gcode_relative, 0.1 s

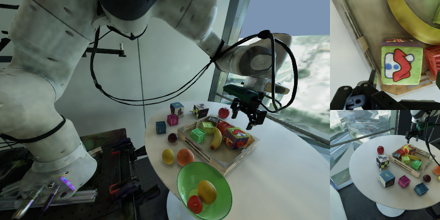R 716 -107 133, -2 0 -100, 20 98 -1, 88. Camera 226 -364 427, 33 81 -48, 93 -36 2

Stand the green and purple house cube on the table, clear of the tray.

G91 G1 X0.8 Y-0.4 Z-7.6 A0.0 B0.0 C0.2 S88.2
